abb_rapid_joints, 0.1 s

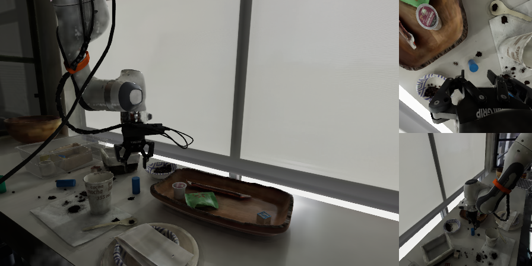R joints 2 21 11 -127 -8 148 -44, 537 123 100, 0 0 -100, -88 48 0, 65. Camera -5 -461 419, 84 49 -23, 51 -86 3
MoveAbsJ [1.7,20.7,10.7,-127.2,-7.5,148.4,-44.0], vmax, fine, tool0;
g_MoveTo 64.7;

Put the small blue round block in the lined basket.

MoveAbsJ [2.3,23.5,9.6,-126.7,-9.2,151.1,-43.0], vmax, fine, tool0;
g_MoveTo 64.4;
